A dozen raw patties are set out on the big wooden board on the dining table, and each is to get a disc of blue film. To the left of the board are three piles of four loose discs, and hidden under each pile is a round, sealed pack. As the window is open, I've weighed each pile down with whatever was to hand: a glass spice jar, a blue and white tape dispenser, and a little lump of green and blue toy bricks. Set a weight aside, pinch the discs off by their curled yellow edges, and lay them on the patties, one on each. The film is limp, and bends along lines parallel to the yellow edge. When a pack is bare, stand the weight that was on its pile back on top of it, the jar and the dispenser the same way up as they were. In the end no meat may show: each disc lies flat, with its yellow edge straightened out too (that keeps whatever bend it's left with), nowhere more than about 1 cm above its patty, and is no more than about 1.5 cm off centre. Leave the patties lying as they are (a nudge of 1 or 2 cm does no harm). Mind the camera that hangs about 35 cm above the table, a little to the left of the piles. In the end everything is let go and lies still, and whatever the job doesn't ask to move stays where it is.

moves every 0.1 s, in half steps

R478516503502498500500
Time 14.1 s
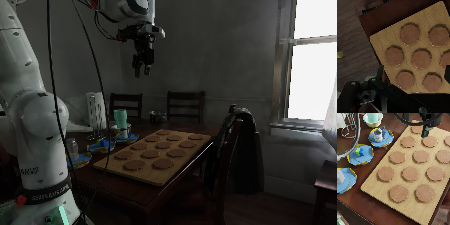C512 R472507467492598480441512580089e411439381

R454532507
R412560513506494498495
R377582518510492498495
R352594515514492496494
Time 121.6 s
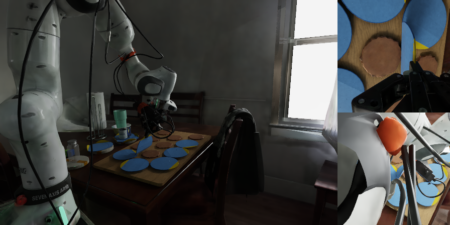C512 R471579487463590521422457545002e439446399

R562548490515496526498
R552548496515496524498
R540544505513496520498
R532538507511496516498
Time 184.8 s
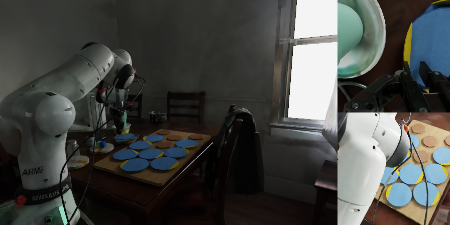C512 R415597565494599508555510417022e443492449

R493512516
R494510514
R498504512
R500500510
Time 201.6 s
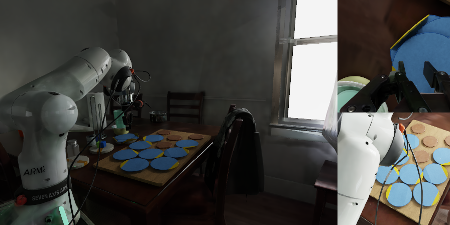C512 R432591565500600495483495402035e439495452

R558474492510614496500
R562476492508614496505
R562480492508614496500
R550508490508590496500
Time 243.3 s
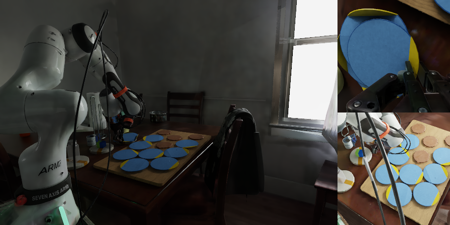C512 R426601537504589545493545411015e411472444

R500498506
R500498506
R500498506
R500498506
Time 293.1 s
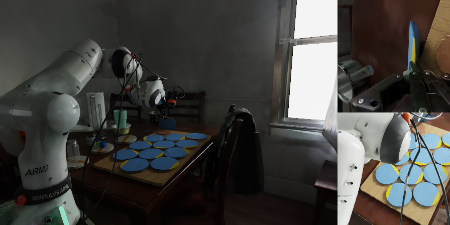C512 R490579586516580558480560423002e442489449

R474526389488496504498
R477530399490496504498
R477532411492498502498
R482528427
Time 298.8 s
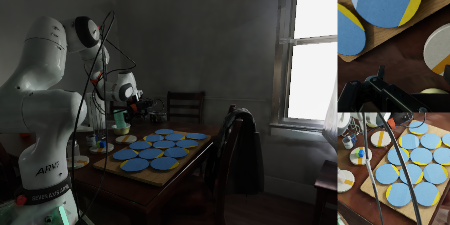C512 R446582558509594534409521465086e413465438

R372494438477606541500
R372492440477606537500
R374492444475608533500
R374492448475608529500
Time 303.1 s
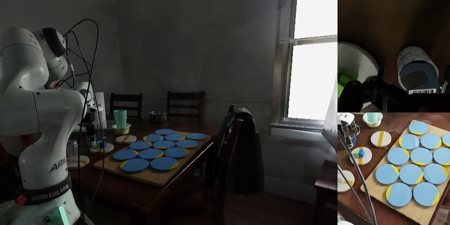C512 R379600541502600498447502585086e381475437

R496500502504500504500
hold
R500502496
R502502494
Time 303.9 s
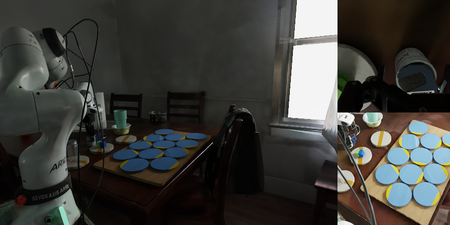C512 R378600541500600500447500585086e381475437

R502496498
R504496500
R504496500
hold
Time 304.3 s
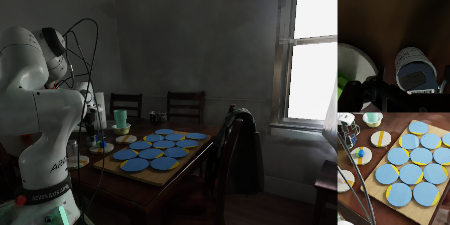C512 R379600541501600500447500585086e381475437

hold
hold
hold
hold
R500500498500500500460
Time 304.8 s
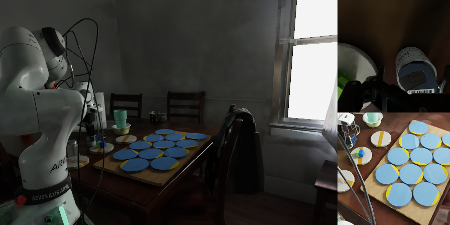C512 R379600541500600500447500585085e381475437

R500500500500500500460
R500500500500500500460
R500500500500500500460
R500500500500500500460
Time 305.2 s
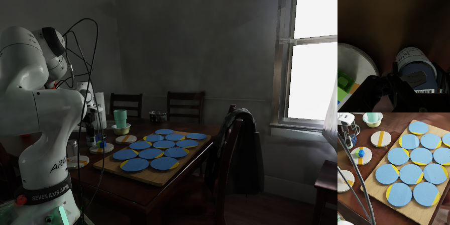C512 R379600541500600500447500585052e381475437

R500500500500500500460
R500500500500500500460
R500500500500500500460
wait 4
R500478500
R500454500
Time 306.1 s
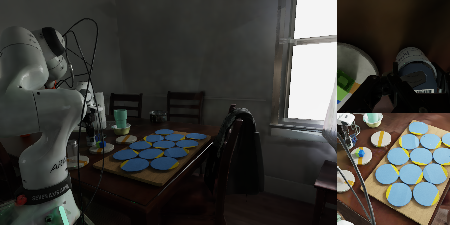C512 R379599541500600500447500585052e382474437

R528432505498494500490
R558420506498488500490
R606436511496478500490
R641460515496472498490
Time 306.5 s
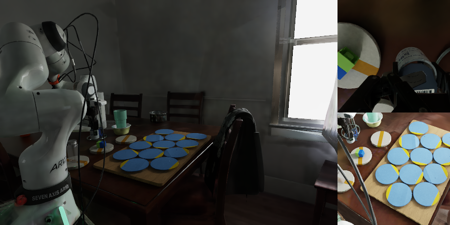C512 R386589544499600502441498581052e385470436

R663482519494466498490
R669494521494464496490
R659500523494464496490
R647498529496464498490
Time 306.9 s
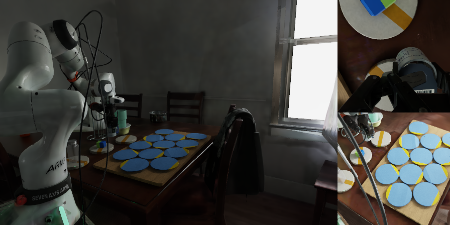C512 R412588546499600502429498571052e395470439

R609516529496470498490
R579538527496476498490
R541552523494484496490
R515558520494490496490
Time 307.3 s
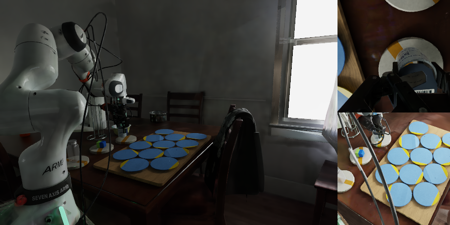C512 R425590547498600501422498563052e401471442

R503544520496494496490
R501530522
R503516524
R507508524
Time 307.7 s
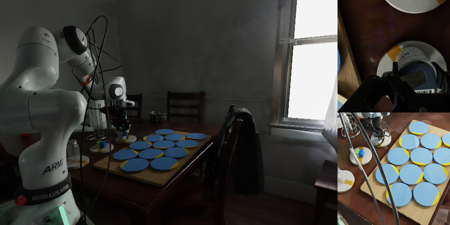C512 R424594547499600499421500562052e400474444

R507508522
R507508520
R509510516
R508510512
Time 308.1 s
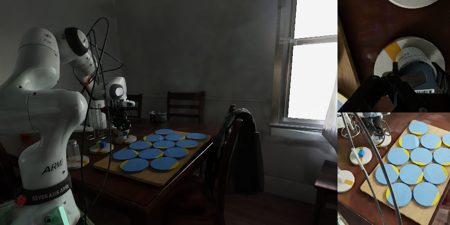C512 R424594549499600500421499561051e401475445

R504506506
hold
hold
R498496496
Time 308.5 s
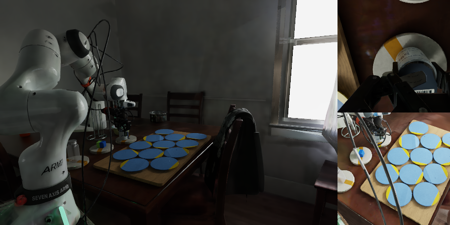C512 R425595551500600500420500560051e401476446

R498496494
R498498492
R500498494
R500496494
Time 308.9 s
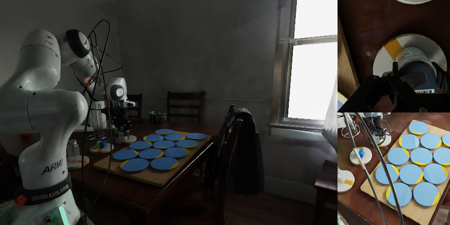C512 R425595550500600500421500561051e401476446

R500496496
R500496496
R500496496
R500496496
R500496496
R500496496
R500496498
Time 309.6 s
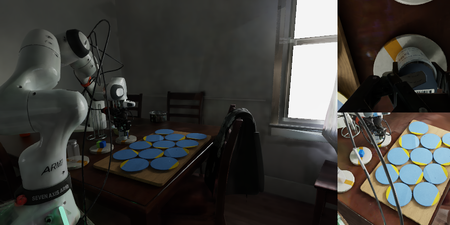C512 R425595550500600499421500561051e401476446

hold
hold
hold
hold
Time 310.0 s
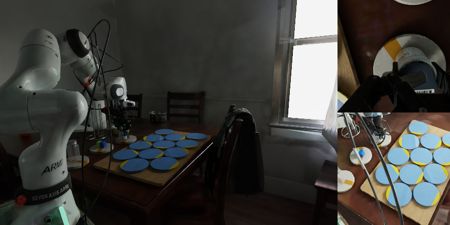C512 R425595550500600500421500561051e401476446

R500502496500500500529
R500502496500500500529
R500500498500500500529
R500500500500500498520
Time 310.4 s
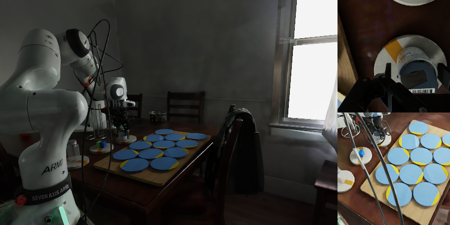C512 R425595550500600499421500561074e401476445

R500500500500500498510
hold
hold
hold
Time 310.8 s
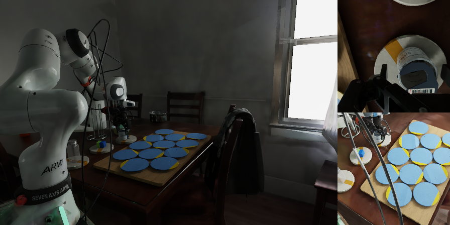C512 R425595550500600499421501561080e401476445

hold
hold
hold
hold
R500468502
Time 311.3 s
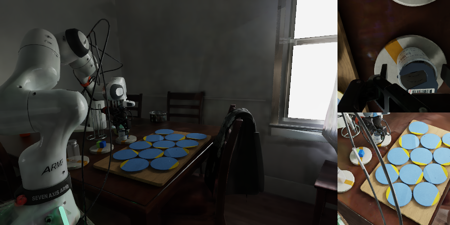C512 R425595550501600499421501561080e401475445

R500434502
R498384500
R496346500
R494342498
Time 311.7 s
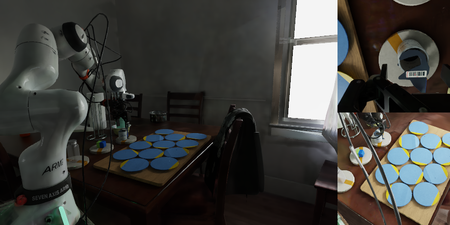C512 R426580550502600499421502561080e401470441

R494354498
R494408498
R496456502
R496490504
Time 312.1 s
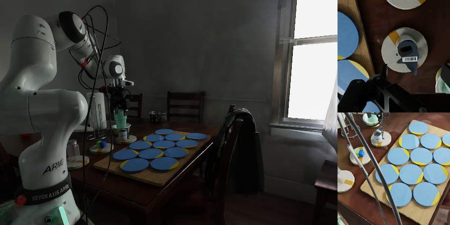C512 R425564549500600500421500562080e403464436

R496506506
R496508506
R496508508
R498506508
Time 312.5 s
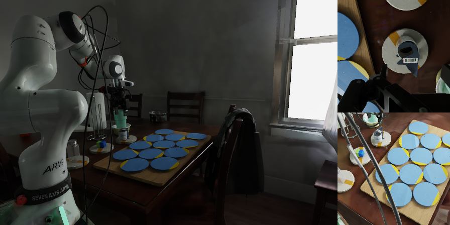C512 R425565549500600499421501562080e403464436

R498504510
R500500510
R500498508
R500498506
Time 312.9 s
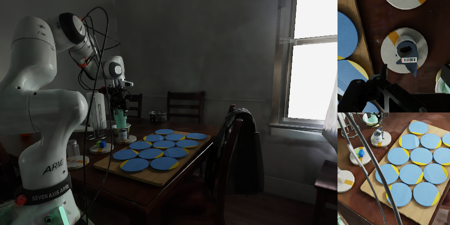C512 R425566550501600499421501561080e403465437

hold
hold
hold
hold
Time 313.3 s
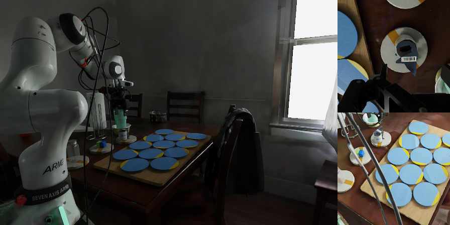C512 R425565550501600499421501561080e403465437

hold
hold
hold
hold
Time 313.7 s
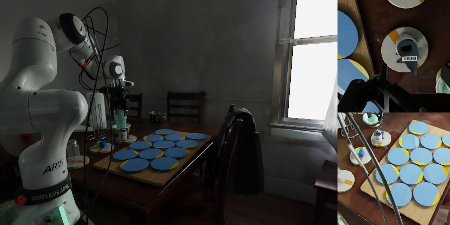C512 R425565550501600499421501562080e403465437

hold
hold
hold
hold
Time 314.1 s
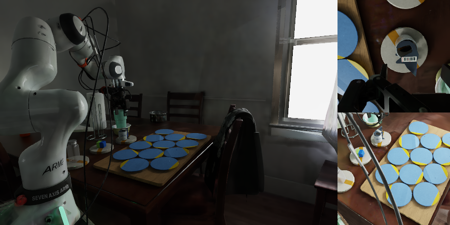C512 R425565550501600499421501561080e403465437

hold
hold
hold
hold
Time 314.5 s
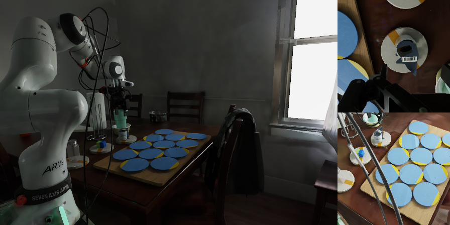C512 R425566550501600499421501561080e403465437

done
